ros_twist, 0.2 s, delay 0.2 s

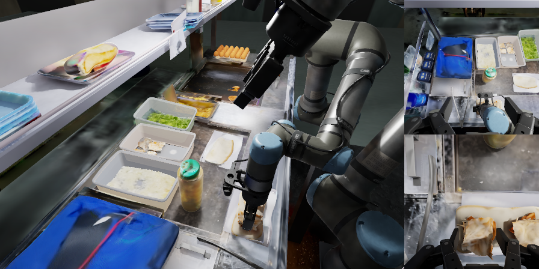R 322 268 56, 5 0 -100, 2 -100 0, 67. L 375 332 526, 49 -1 -87, 0 -100 2, 88. Camera 321 747 740, 25 -76 -60, -95 -31 0

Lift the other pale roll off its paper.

right_twist: {linear: {x: 0.003, y: -0.008, z: 0.058}, angular: {x: 0.01, y: 0.00, z: 0.00}}
right_gripper: {position: 0.074}
left_twist: {linear: {x: 0.000, y: 0.000, z: 0.000}, angular: {x: 0.00, y: 0.00, z: 0.00}}
left_gripper: {position: 0.088}
